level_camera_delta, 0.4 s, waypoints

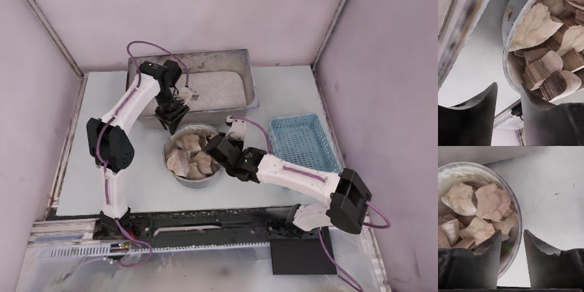R 29 804 403, -9 61 79, 99 16 -1, 31. L -172 805 491, 18 98 -6, 71 -17 -69, 31. Camera 966, 1 89 46, 100 -1 0

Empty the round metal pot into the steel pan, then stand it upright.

R502552523499499500499 L506556497501498500499
